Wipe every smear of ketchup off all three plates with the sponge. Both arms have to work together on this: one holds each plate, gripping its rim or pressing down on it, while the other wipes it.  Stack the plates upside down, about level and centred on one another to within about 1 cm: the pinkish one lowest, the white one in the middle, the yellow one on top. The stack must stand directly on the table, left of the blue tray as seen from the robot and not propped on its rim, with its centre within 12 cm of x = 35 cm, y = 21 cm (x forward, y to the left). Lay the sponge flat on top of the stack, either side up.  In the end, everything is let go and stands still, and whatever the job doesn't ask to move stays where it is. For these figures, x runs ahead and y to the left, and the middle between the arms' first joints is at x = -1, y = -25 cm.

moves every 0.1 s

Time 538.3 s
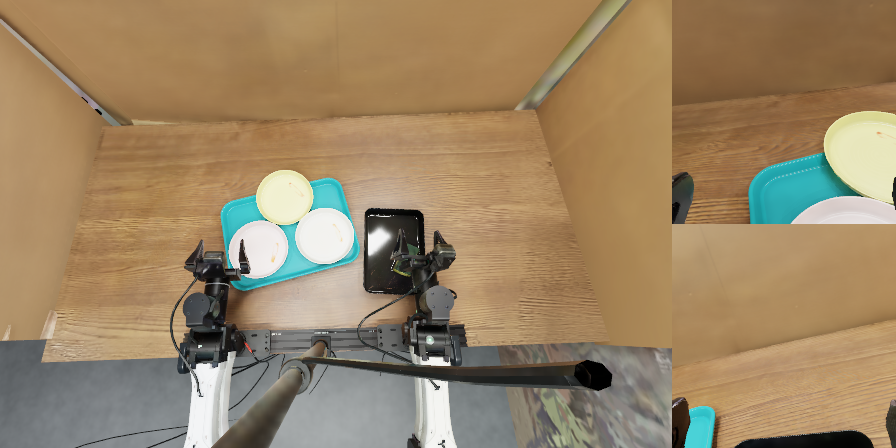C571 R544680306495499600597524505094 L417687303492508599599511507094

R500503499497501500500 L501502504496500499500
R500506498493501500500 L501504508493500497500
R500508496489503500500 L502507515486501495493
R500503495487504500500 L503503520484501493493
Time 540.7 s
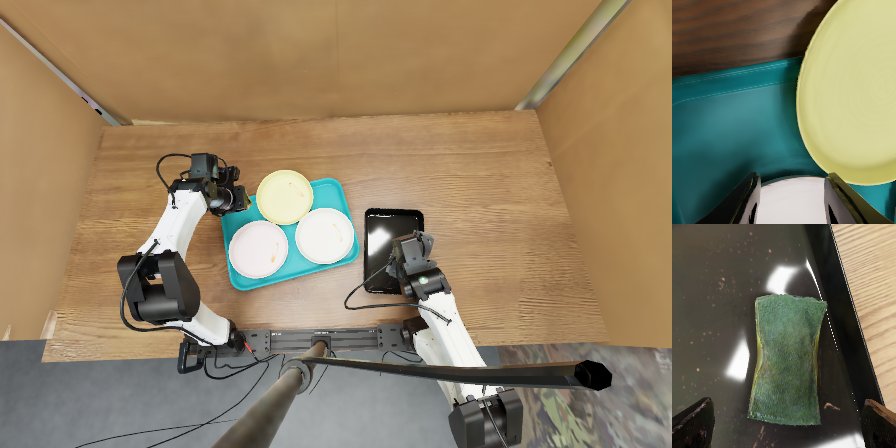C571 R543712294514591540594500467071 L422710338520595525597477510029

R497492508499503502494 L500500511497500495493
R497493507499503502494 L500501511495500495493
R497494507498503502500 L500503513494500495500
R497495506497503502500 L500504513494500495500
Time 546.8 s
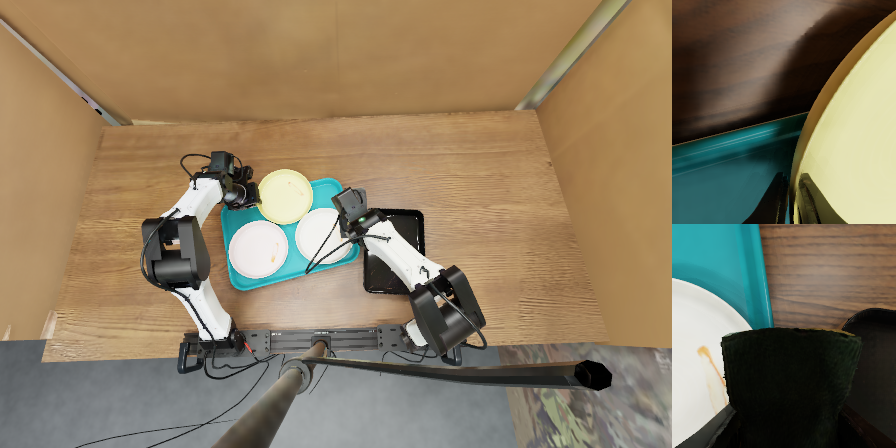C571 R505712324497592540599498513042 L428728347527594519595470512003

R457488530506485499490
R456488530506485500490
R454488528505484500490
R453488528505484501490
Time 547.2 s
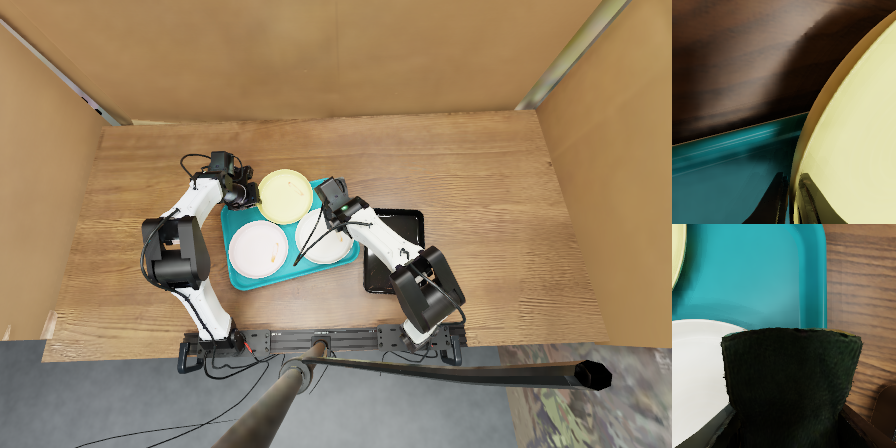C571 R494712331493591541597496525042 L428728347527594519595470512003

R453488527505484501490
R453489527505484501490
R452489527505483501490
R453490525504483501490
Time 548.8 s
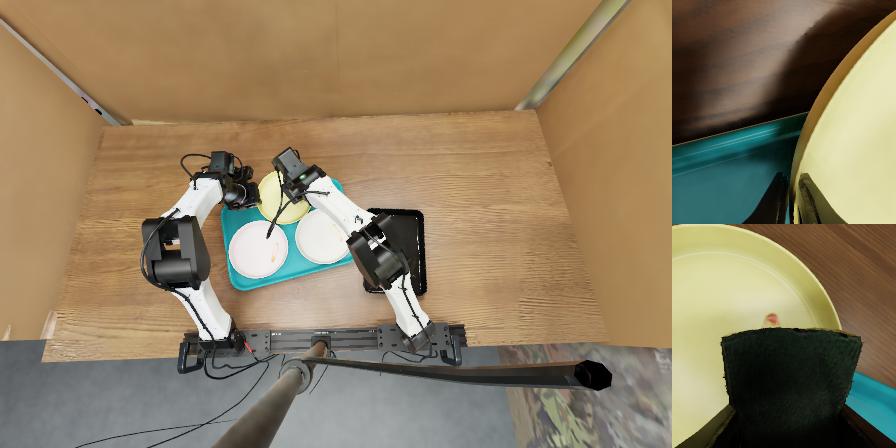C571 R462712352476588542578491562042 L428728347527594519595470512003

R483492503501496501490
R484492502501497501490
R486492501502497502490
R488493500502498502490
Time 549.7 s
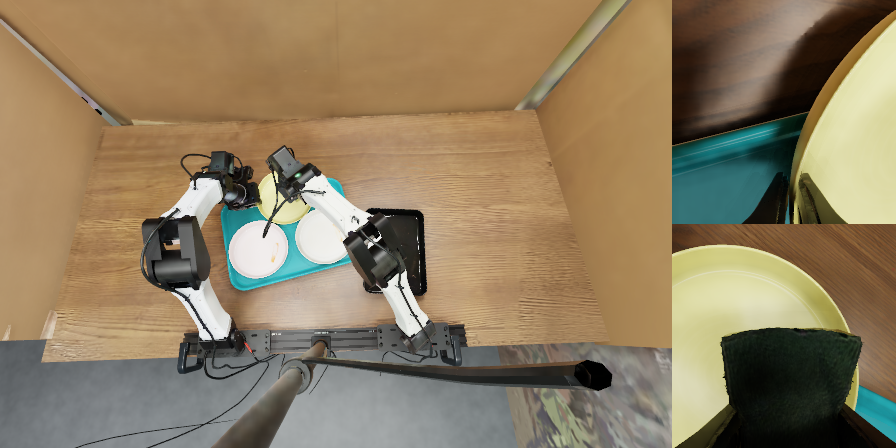C571 R458710352474587541575491565042 L428728347527594519595470512003

R497498501
hold
hold
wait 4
R499503501
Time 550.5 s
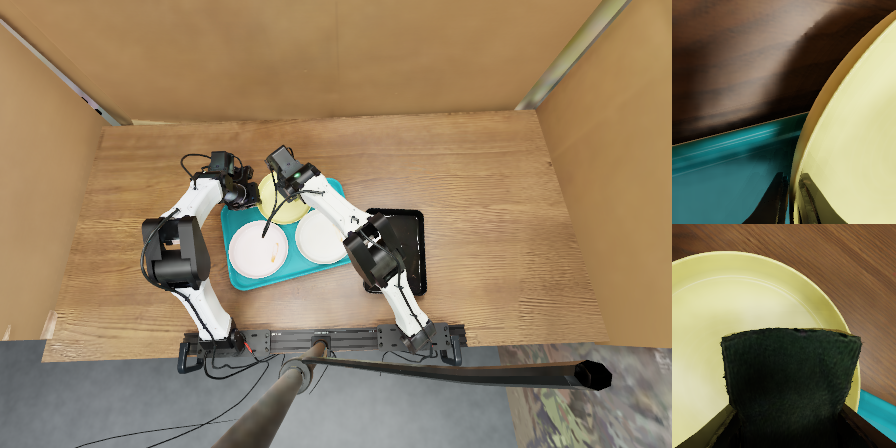C571 R458710353474587542575491565042 L428728347527594519595470512003

R498506502
R497513503
R495518503
R495522503
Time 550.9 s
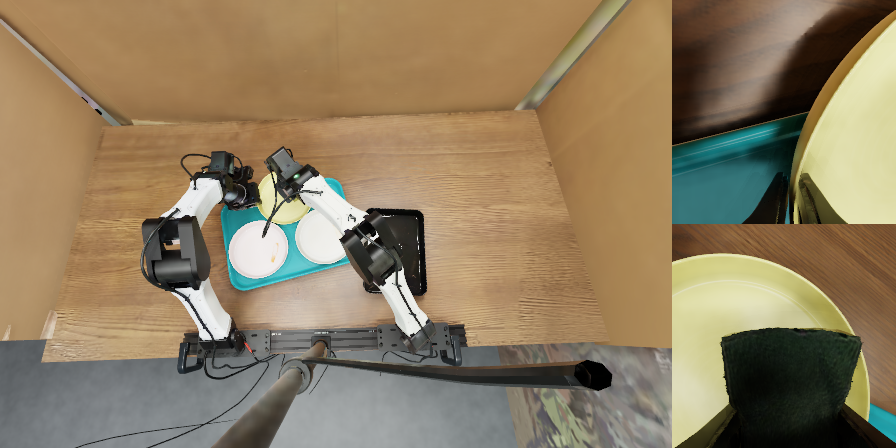C571 R456714354473587542575491565042 L428728347527594519595470512003

R496524502
R498525502
R500527501
R502526499
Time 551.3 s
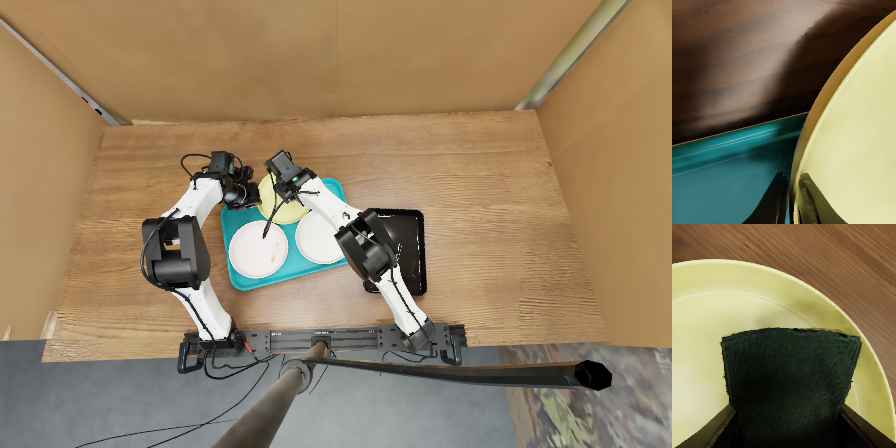C571 R454720357472585544575492565042 L428728347527594519595470512003

R503526497497500497490
R497521496497500497490
R489515497497500498490
R482507498
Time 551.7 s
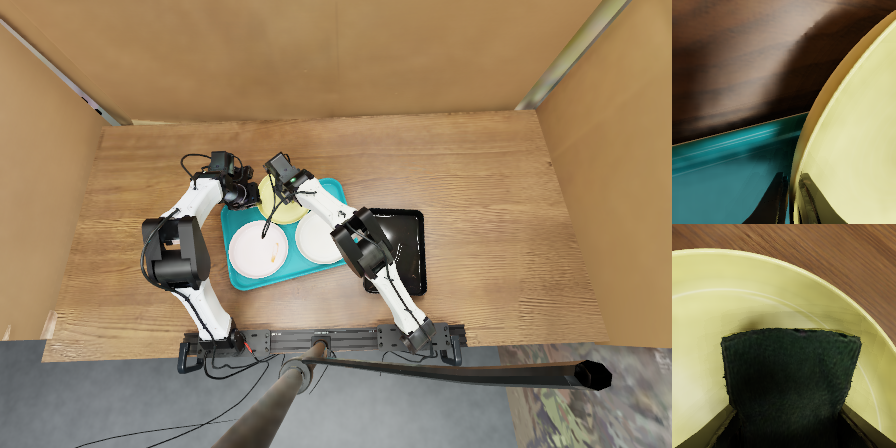C571 R451724357472586542575492566042 L428728347527594519595470512003

R480508496
R495508496
R510509496
R521511493498501498490
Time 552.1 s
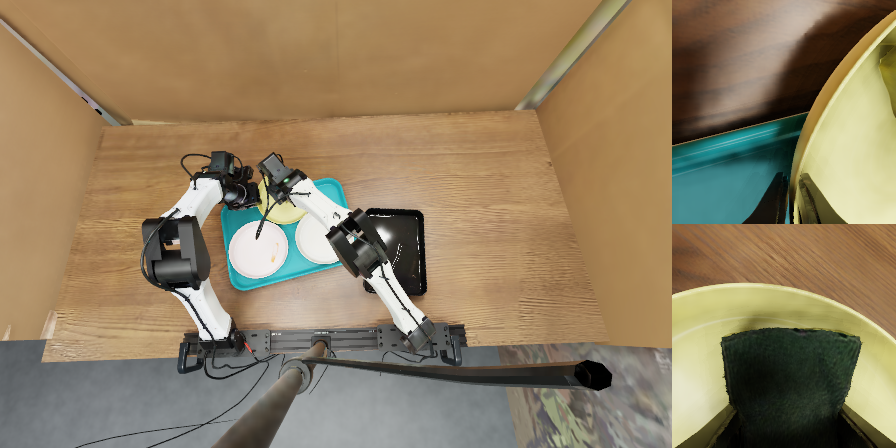C571 R447724357471585543574492566042 L428728347527594519595470512003

R528511488498501497490
R526512478497501496490
R524514471496501495490
R519514474496501495490
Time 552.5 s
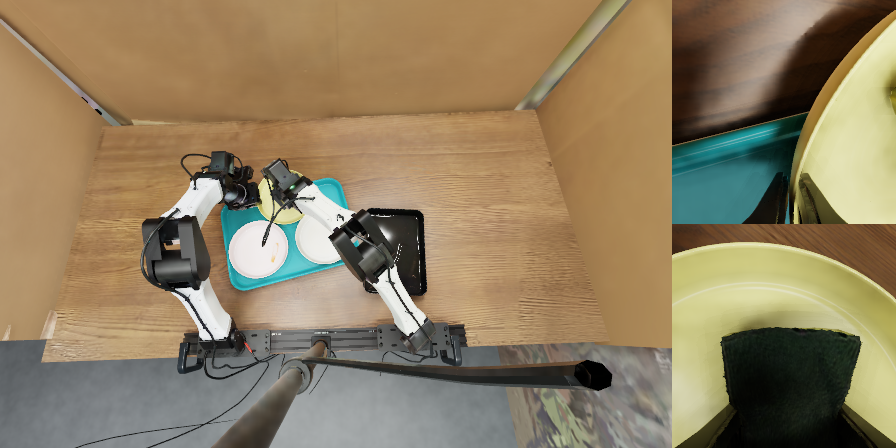C571 R451724354469584544574492566042 L428728347527594519595471512003

R515513478495502496490
R514510492496502496490
R514507503496502496490
R509505509497501496490
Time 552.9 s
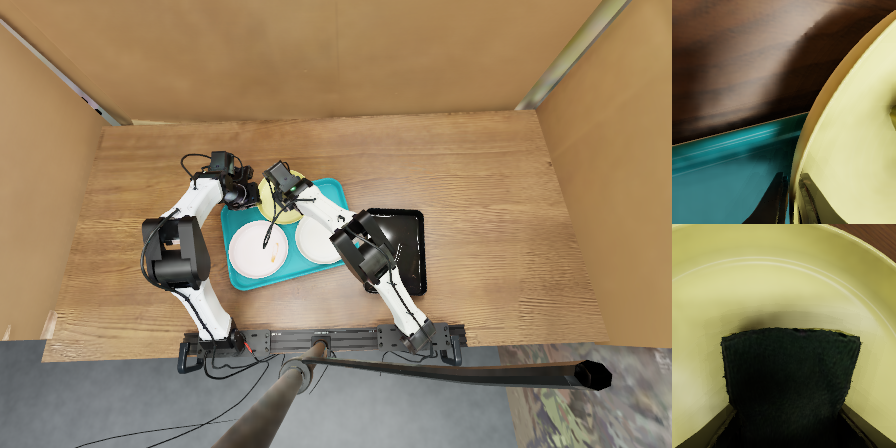C571 R452725352471586542574493566042 L428728347527594519595471512003

R501504514498501497490
R499501506
R501499495
R503488488
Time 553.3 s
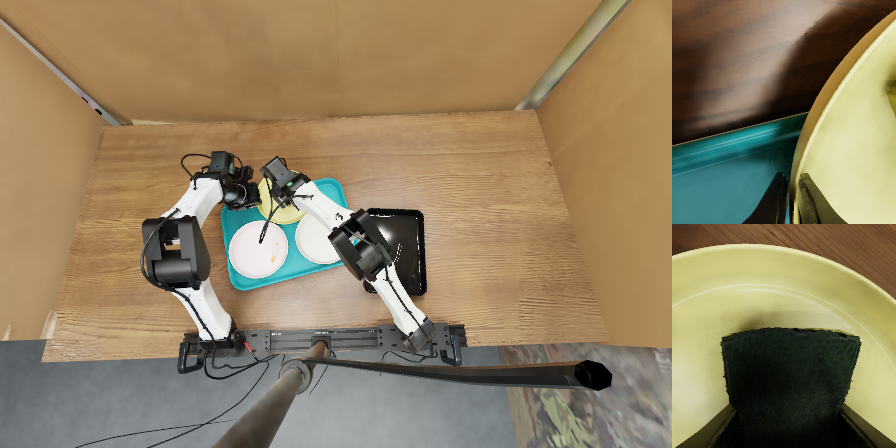C571 R450724354471586542574492566042 L428728347527595519595471512003

R505476485
R504461484
R502447487
R499442495504501503490
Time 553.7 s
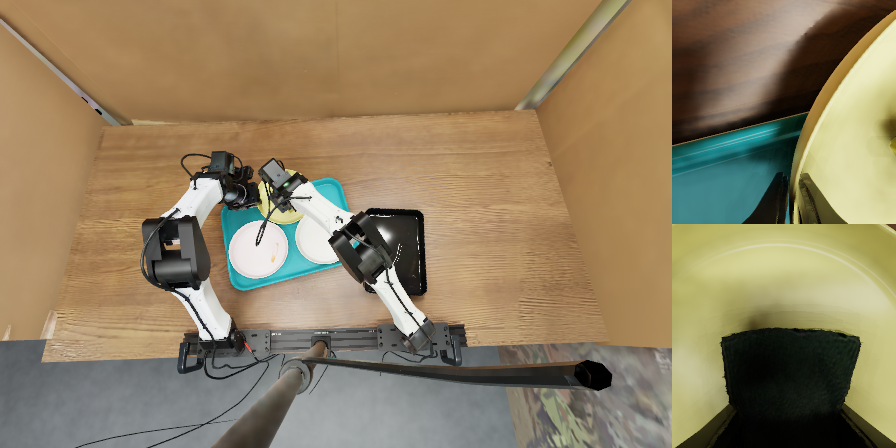C571 R452723348476590536574493567042 L428728347527595519595471512003

R498440501506502504490
R500452502506502504490
R501466500504502502490
R503476499503502501490
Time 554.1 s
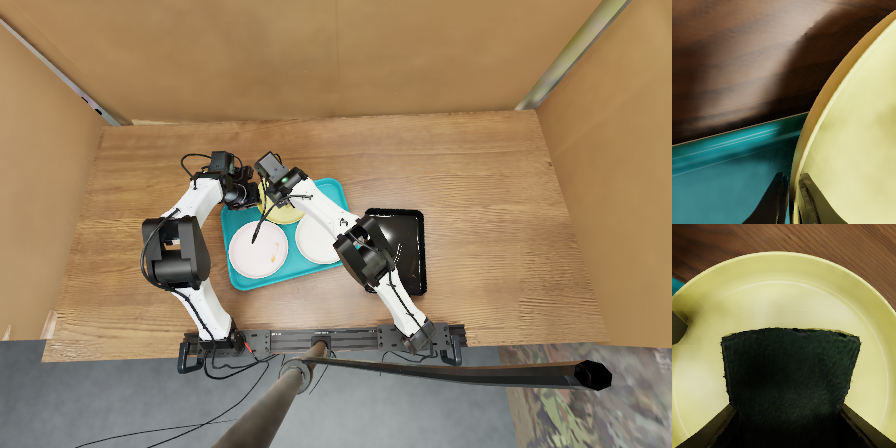C571 R450713349474589538574493567042 L428728347527595519595471512003

R502478500503501501490
R502478501504501501490
R502478500504501501490
R502479500504501501490
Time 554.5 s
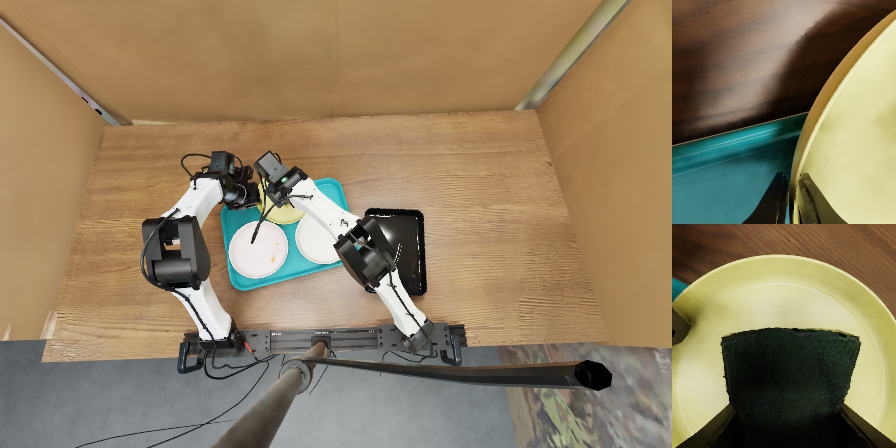C571 R450712348474589538574493567042 L428728347527595519595471512003

R502483500503501501490
R503493500
R503503500
R503508499
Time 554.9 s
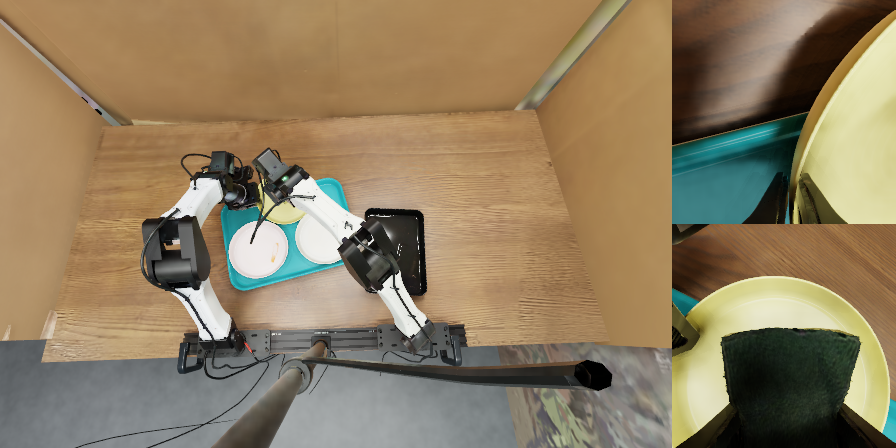C571 R450706349472586542575492566041 L428728347527595519595471512003

R502507499
R502507499
R502507499
R502507499
R502507499
R501506499
R501505500
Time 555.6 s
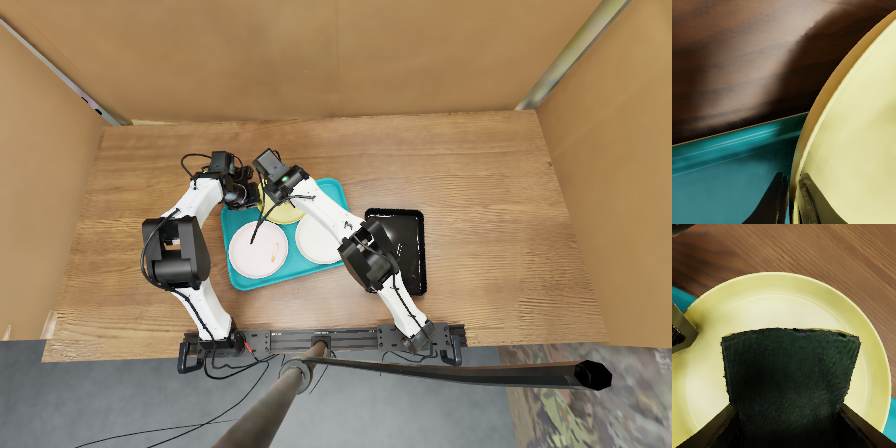C571 R451707349473587542575492566041 L428728347527595519595471512003

R501504500
R501504500
R500504500
R500503500
R500503500
R500503500
R500502500
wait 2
R504502497499501500490 L500500500500500500514
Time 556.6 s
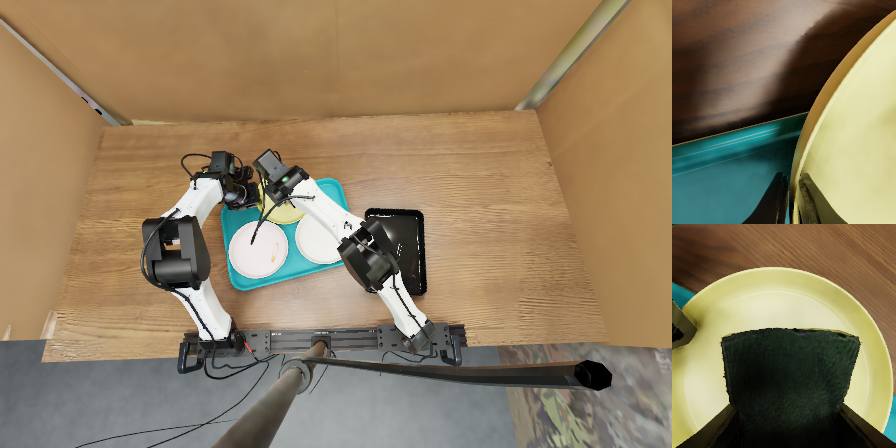C571 R451708348473587541575492566041 L427728347526595519595472512005

R509503493 L500500500500500500507
R518501487498503500490 L502499500500500498513
R523492482498504501490 L508496499500502494507
R525479483500505504490 L508491498500502493505
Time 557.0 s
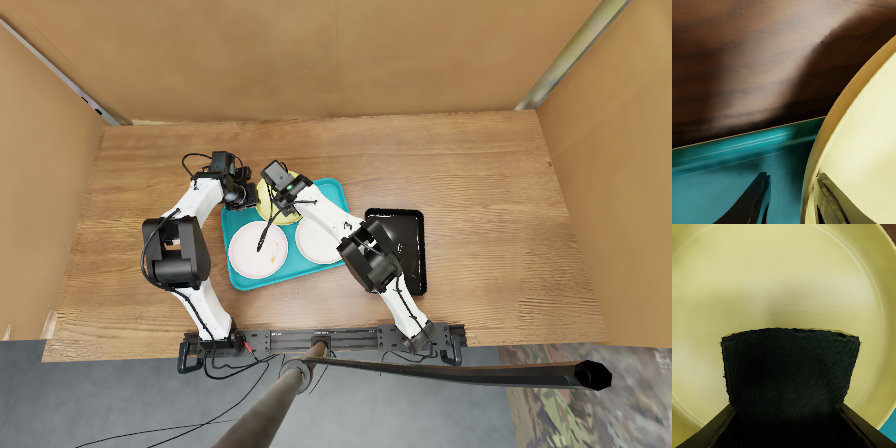C571 R457715342478591536576492565041 L425728346520596518596478514019

R526474485501506505490 L507487498501502493500
R527478485500507504490 L503474498502502493500
R528484484499506504490 L499461498503502493500
R527488483499506503490 L499451498505501493500
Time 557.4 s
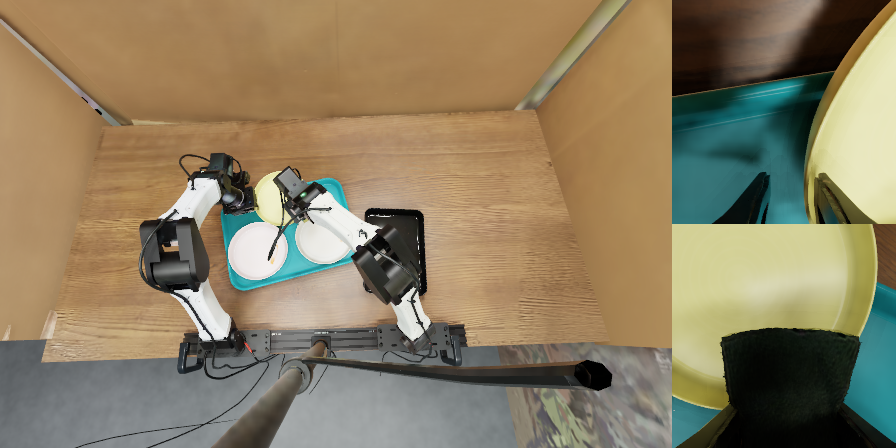C571 R467714336480591535580494560041 L424726340520597510596478517020

R528488483499506503490 L502445503509501493500
R524486485499505504490 L516454495508498493500
R521486487499505504490 L527467486506496492500
R517486489500504504490 L532479479503494492500
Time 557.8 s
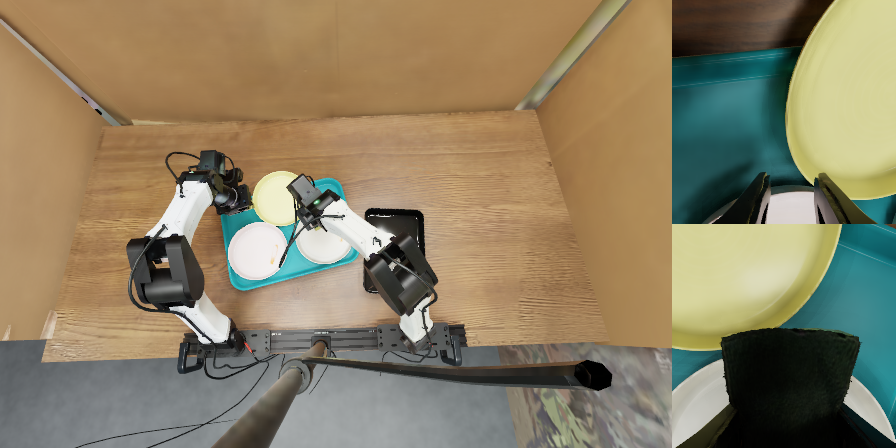C571 R475714331483593534582495556041 L424716338520597515596478519020

R516488489500504504490 L538488475500493492500
R516489489500504504490 L539490473500492492500
R517489489499504504490 L538490472499491492500
R517489489499504504490 L538489472499490492500
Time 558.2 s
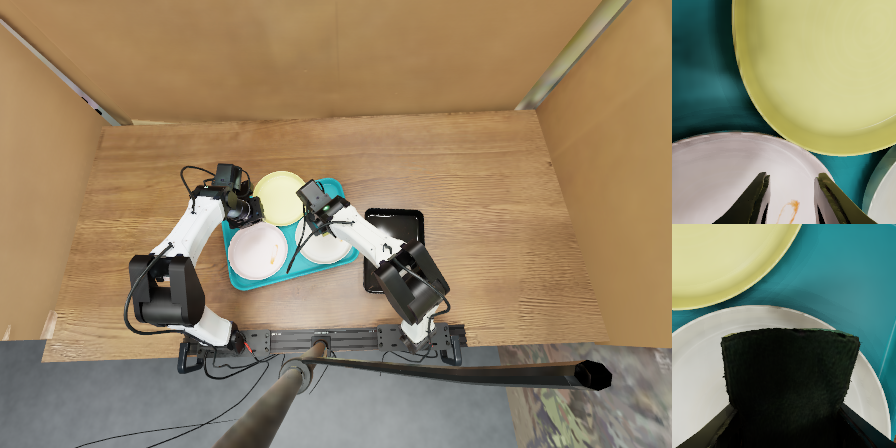C571 R482715326485593532585496552041 L435716326520597513593477527020

R517489488499504504490 L538489472499490492500
R516490488499503503490 L538490471499489492500
R513490490500503503490 L537491472499489492500
R510490493500502503490 L535492474498490492500
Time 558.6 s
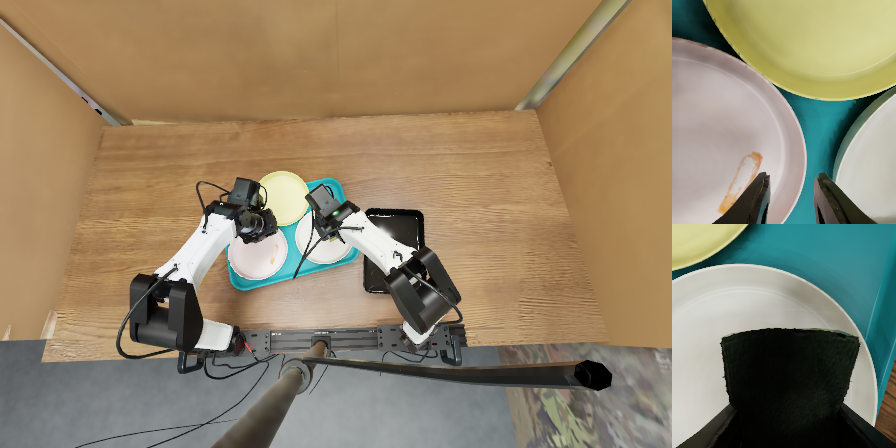C571 R488714322486594531587497550041 L445715316521597513590476536020

R508491494500502503490 L531492478498491492500
R506491496500502503490 L527493482499492492500
R504491497500501503490 L522493487500494492500
R502490498501501504490 L519493488499495493500
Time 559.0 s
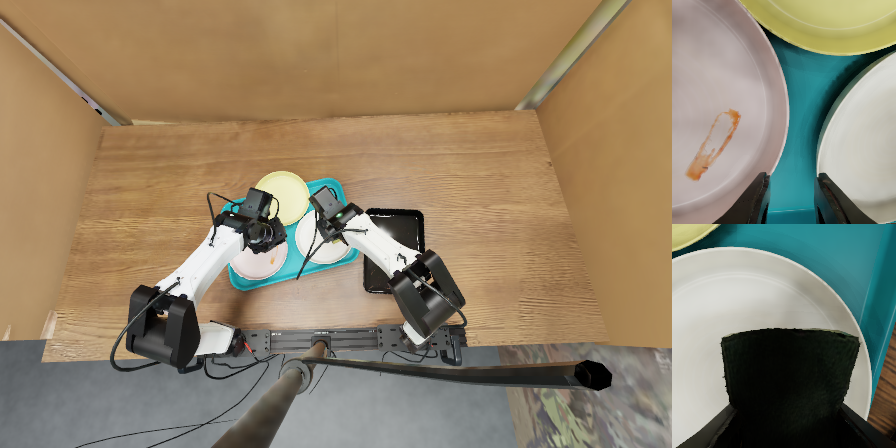C571 R490715320486594530587497548041 L451715310521597513587476544020

R501490499501500503490 L518493490499496493500
R499490500501500503490 L518493491500498493500
R499490501501500503490 L517493491500498493500
R499490501501500503490 L517493492500499493500
